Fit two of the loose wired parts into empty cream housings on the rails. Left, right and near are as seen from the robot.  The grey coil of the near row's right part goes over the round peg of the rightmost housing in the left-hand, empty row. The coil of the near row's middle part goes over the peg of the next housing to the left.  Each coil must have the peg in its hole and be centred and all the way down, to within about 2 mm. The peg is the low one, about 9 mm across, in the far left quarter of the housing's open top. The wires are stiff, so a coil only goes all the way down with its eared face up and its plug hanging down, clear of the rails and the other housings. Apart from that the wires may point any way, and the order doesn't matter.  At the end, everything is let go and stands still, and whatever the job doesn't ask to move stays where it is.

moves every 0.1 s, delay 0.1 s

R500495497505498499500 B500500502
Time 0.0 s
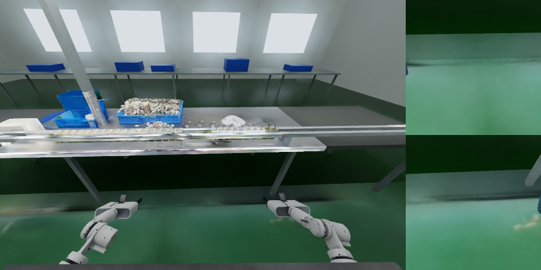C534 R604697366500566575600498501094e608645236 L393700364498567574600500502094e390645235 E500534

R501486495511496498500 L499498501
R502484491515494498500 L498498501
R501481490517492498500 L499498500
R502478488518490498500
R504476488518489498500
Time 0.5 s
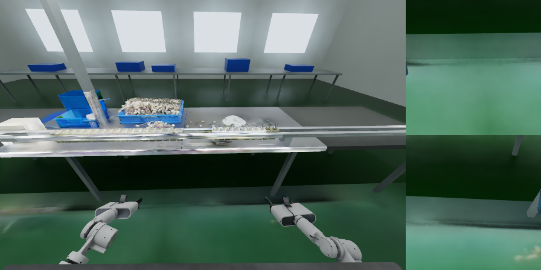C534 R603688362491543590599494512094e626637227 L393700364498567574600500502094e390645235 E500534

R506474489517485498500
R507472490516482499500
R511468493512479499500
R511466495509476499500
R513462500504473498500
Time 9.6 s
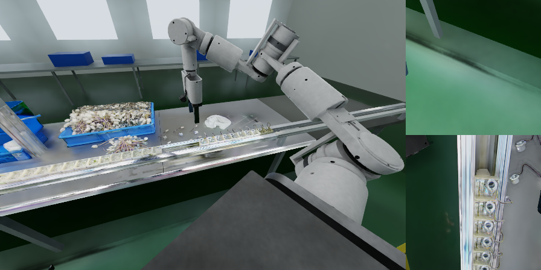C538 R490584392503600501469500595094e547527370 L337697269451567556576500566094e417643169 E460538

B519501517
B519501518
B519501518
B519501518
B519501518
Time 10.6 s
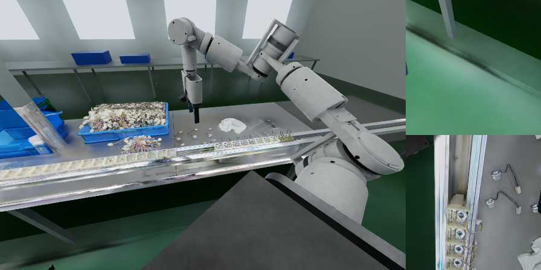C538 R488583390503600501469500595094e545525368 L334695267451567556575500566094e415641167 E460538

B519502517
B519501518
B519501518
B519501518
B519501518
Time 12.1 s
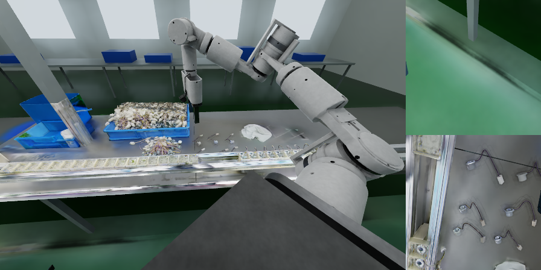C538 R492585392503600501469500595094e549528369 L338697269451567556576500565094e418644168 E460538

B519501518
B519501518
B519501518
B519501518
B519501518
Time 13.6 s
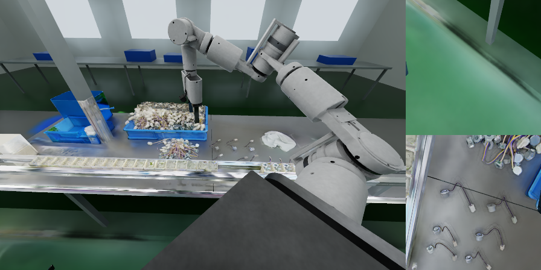C538 R486582394503600501470500595094e543525371 L330694273452567557576500565094e409640171 E460538

hold
R506506500500499500500
R512511501499498499500
R522520502497496497487
R529528502497495497487
R538537503496494496481
R544541504495493496486
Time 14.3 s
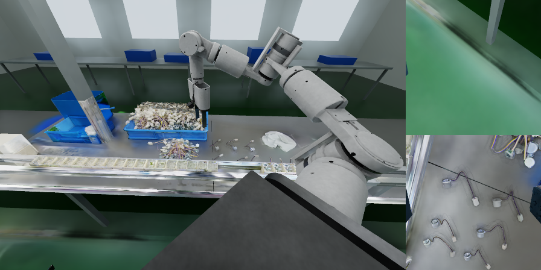C538 R496592394507600498463505593079e552530376 L330694273452567557576500565094e409640171 E460538

R545543503495493496480
R545543503495493495485
R546543503495493495480
R546544503495492495485
R546544503495492495480
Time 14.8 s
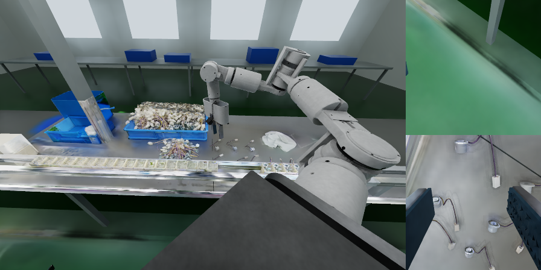C538 R522617396517598490450518585045e570542381 L330694273452567557576500565094e409640171 E460538

R545543503495493495485
R544541503495494496481
R542540503496494496486
R535537501497495496487
R529535500497496497492
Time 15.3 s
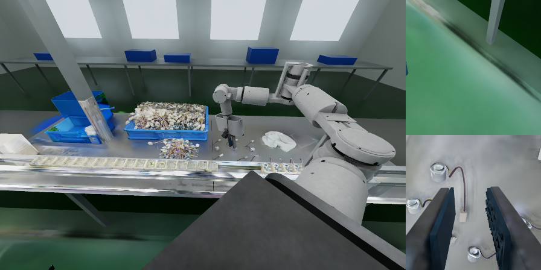C538 R544638397526595485441528576017e582552381 L330694273452567557576500565094e409640171 E460538

R519530498498498499500
R511526496
R506518497
R505512498
R502506499
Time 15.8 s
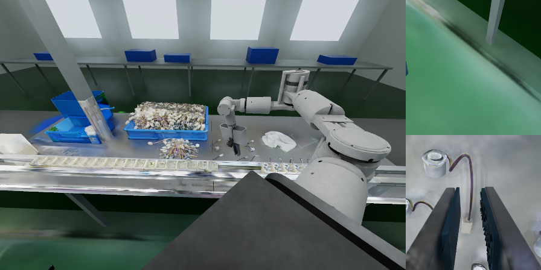C538 R550649396528595484440530574013e586557381 L330694273452567557576500565094e409640171 E460538

R501502500
hold
hold
R501508498
R503516497500500499500
R505521496
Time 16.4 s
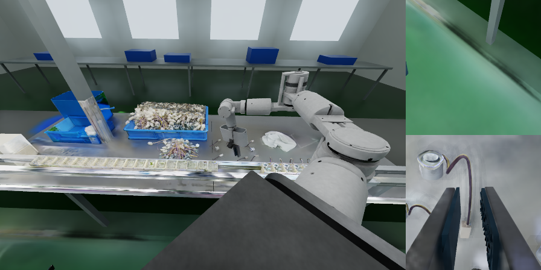C538 R551653395528595484440531574013e587558380 L330694273452567557576500565094e409640171 E460538

R506523495
R505518496
R504513498
R502506499499500500486
R501502500499500500486
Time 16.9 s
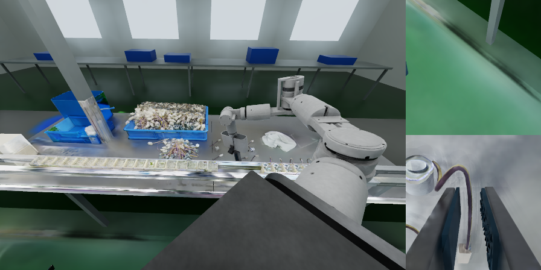C538 R552661393529594483440531574004e587562380 L330694273452567557576500565094e409640171 E460538

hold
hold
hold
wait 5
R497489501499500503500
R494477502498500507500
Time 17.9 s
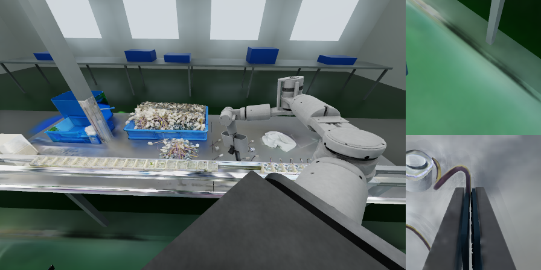C538 R552660393527594482440531573001e589561380 L330694273452567557576500565094e409640171 E460538

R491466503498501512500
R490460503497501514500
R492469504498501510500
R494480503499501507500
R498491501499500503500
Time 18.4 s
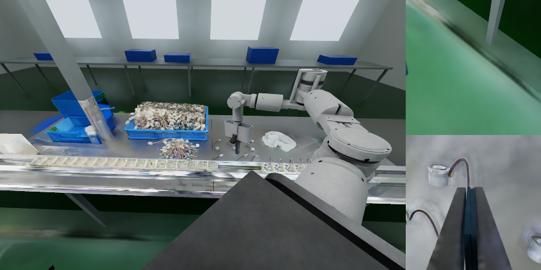C538 R548645395510597479436523573000e597555378 L330694273452567557576500565094e409640171 E460538

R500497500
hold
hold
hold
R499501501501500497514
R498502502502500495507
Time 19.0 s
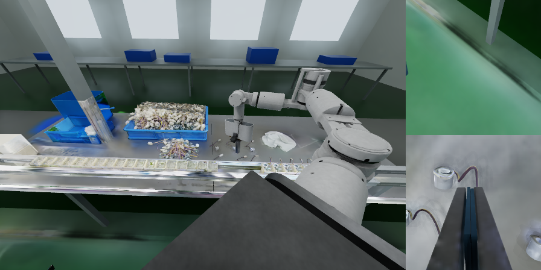C538 R548643395510597478435523573005e595555378 L330694273452567557576500565094e409640171 E460538

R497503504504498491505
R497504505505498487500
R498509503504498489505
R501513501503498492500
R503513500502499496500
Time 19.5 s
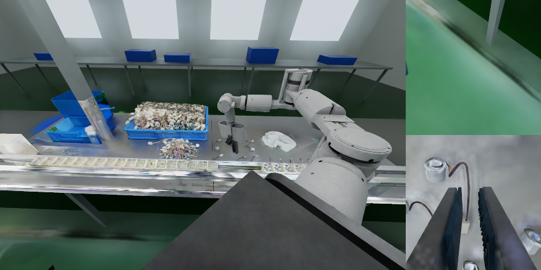C538 R547647397527595486438529573012e586556381 L330694272452567557576500565094e409640171 E460538

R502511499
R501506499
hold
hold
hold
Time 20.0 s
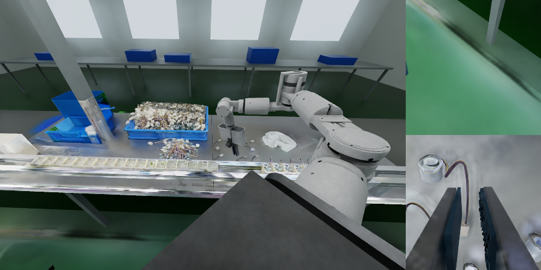C538 R547649396528595486438529573012e585558381 L330694273452567557576500565094e409640171 E460538

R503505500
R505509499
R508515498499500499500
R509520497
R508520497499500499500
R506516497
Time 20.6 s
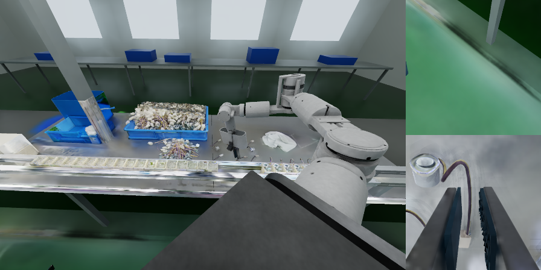C538 R551657395529595485438530573012e586561381 L330694273452567557576500565094e409640171 E460538

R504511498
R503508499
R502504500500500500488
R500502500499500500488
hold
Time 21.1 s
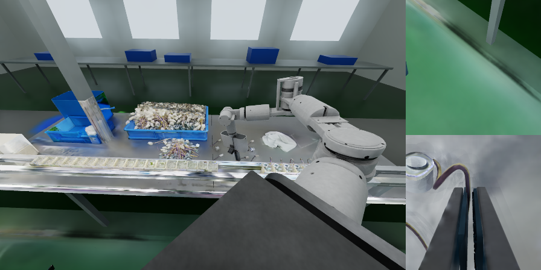C538 R553661395529594485439531573001e586562380 L330694273452567557576500565094e409640171 E460538

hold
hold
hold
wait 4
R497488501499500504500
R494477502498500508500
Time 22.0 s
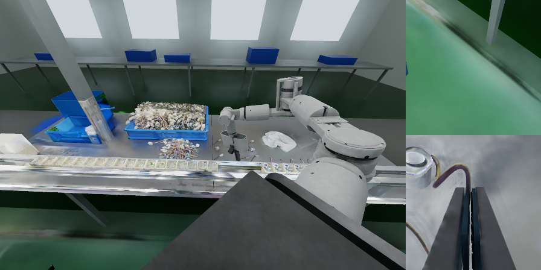C538 R552660395528595483438531572001e588561380 L330694273452567557576500565094e409640171 E460538

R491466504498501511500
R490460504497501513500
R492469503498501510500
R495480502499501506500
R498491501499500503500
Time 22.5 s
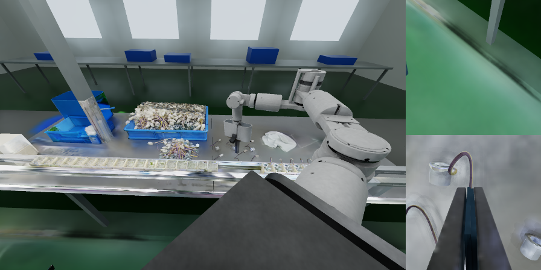C538 R548645396511597480434522572000e596556378 L330694273452567557576500565094e409640171 E460538

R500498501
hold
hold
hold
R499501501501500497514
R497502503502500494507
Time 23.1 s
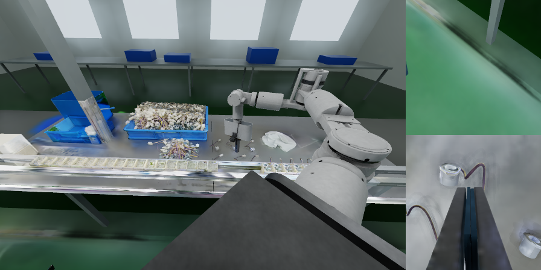C538 R548643396511597480434522572005e594555378 L330694273452567557576500565094e409640171 E460538

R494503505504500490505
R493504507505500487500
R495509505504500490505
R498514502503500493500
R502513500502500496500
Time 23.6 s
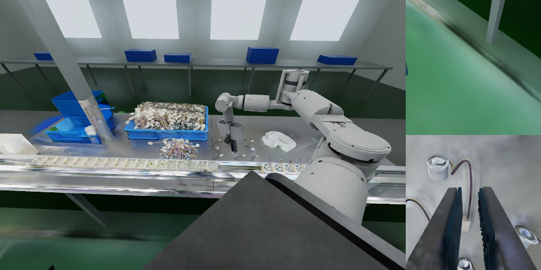C538 R545646399526595486438528574011e584557381 L330694273452567557576500565094e409640171 E460538

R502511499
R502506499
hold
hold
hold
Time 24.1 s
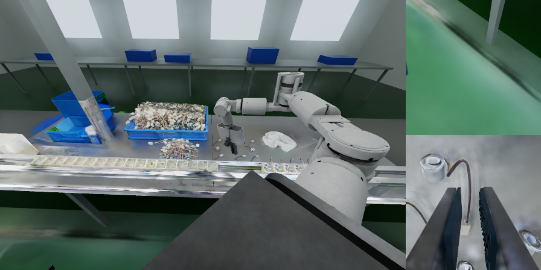C538 R546649399529595487439529574012e582559381 L330694273452567557576500565094e409640171 E460538

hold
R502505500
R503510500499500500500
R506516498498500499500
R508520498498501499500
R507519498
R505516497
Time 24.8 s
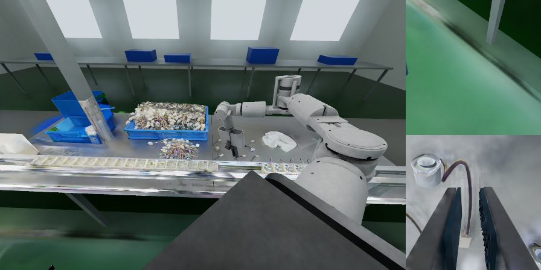C538 R549657398529594485440531574012e582562381 L330694273452567557576500565094e409640171 E460538

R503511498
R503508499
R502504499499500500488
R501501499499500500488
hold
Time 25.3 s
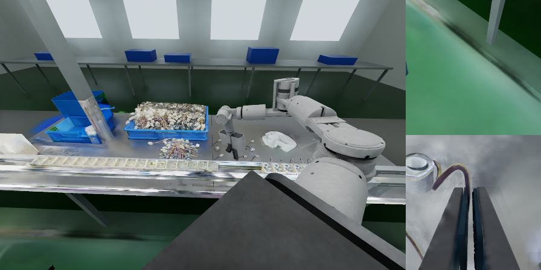C538 R550661398529594484440531574001e584563381 L330694273452567557576500565094e409640171 E460538

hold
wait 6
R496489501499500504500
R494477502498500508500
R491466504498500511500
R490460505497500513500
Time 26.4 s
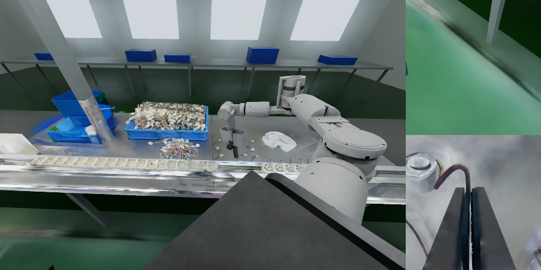C538 R548653398520596482437527573001e588560380 L330694273452567557576500565094e409640171 E460538

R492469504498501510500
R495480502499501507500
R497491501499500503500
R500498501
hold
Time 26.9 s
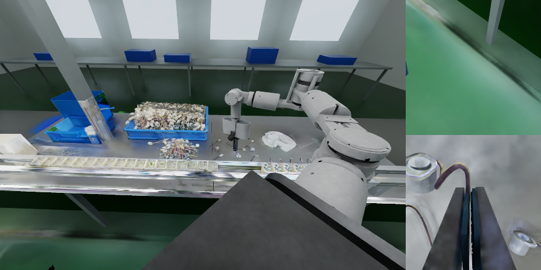C538 R546643399510597479435522572001e594556379 L330694273452567557576500565094e409640171 E460538

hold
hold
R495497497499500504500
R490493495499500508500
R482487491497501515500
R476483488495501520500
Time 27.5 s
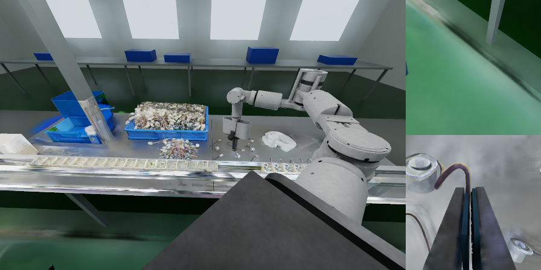C538 R541641397498597476432516572001e598556377 L330694272452567557576500565094e409640171 E460538

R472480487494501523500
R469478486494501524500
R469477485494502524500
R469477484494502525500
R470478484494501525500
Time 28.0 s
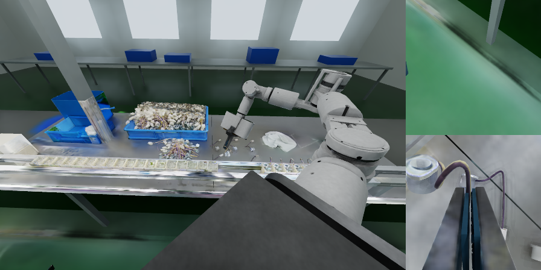C538 R524629389456583467431492572001e610556372 L330694273452567557576500565094e409640171 E460538

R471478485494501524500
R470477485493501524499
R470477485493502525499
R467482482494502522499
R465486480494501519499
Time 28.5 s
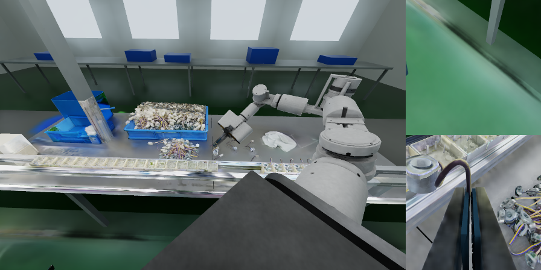C538 R508617381424552461441470575001e616559368 L330694273452567557576500565094e409640171 E460538

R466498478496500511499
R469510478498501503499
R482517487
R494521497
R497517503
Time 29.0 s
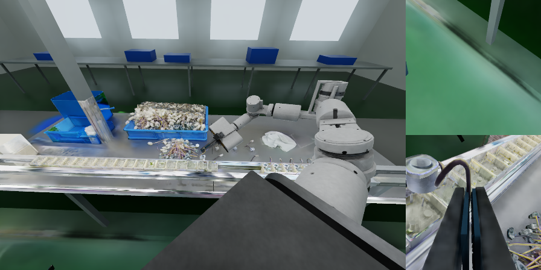C538 R495620373419542460445466576001e614563369 L330694273452567557576500565094e409640171 E460538

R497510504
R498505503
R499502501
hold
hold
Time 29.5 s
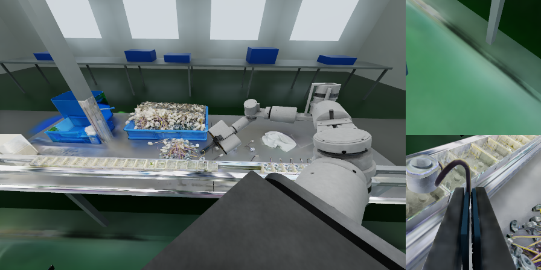C538 R494624374419543460445467577001e612566370 L330694273452567557576500565094e409640171 E460538

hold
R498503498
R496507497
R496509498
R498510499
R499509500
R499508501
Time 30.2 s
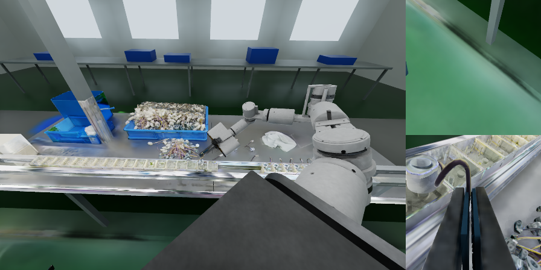C538 R493628373419543460445467576001e611567371 L330694273452567557576500565094e409640171 E460538

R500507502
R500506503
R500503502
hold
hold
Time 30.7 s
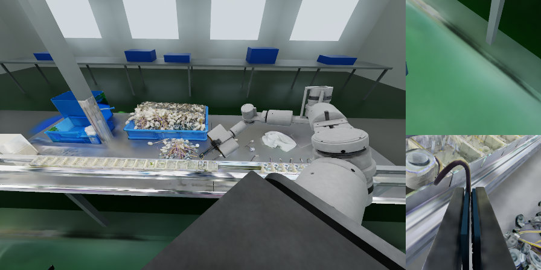C538 R493631374419543460445467576001e610569371 L330694273452567557576500565094e409640171 E460538

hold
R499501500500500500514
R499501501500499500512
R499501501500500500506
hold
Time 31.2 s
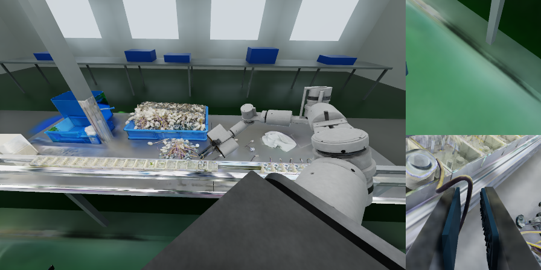C538 R492631375419543460445467576013e609569371 L330694273452567557576500565094e409640171 E460538

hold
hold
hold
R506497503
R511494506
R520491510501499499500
